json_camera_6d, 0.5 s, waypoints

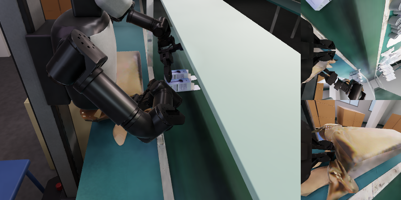R -136 51 1205, -56 24 79, 71 63 31, 3. L 105 -111 1300, 6 96 -27, -44 -22 -87, 3. Camera 818, 0 -81 -58
{"right": {"position": [-0.136, 0.051, 1.205], "rotation": [0.425, -0.739, 0.523, 0.714, 0.628, 0.310], "gripper": 0.003}, "left": {"position": [0.105, -0.111, 1.300], "rotation": [0.898, -0.170, -0.405, -0.435, -0.220, -0.873], "gripper": 0.003}}

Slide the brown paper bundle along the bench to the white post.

{"right": {"position": [-0.133, 0.016, 1.216], "rotation": [0.442, -0.771, 0.458, 0.716, 0.611, 0.338], "gripper": 0.004}, "left": {"position": [0.104, -0.112, 1.301], "rotation": [0.899, -0.170, -0.404, -0.435, -0.221, -0.873], "gripper": 0.003}}
